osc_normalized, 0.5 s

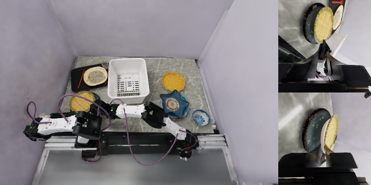R 223 317 79, 20 82 -54, 28 48 83, 14. L 134 398 164, 78 -8 -62, 62 -5 79, 32. Camera -174 17 959, 51 -3 -86, -1 -100 3

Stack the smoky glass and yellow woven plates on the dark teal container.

[0.003, 0.001, -0.010, 0.000, 0.000, 0.000, 1.00, 0.000, 0.000, 0.000, 0.000, 0.000, 0.000, 0.28]
